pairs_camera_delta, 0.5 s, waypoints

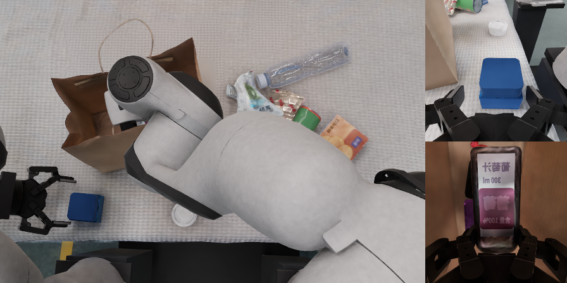R -91 -73 924, 8 5 100, -27 -96 7, 54. L -321 137 952, 83 17 53, -7 98 -19, 85. Camera 1010, 0 -21 -98

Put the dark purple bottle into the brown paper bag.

R: position x=-2 y=+2 z=+26 rotation rx=+0.7 ry=-0.1 rz=+2.2 grip=+14 | L: position x=+20 y=+15 z=+23 rotation rx=-0.5 ry=-0.7 rz=+1.5 grip=+1
